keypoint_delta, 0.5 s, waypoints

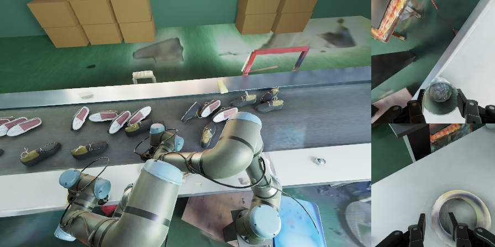R -230 944 379, -20 88 -44, -90 1 43, 40. L -488 936 232, 1 100 0, -64 1 77, 52. Camera 978, -2 78 63, 100 3 0

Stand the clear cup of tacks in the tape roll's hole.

R506475512535500483462499518 L499476500526499469474500531
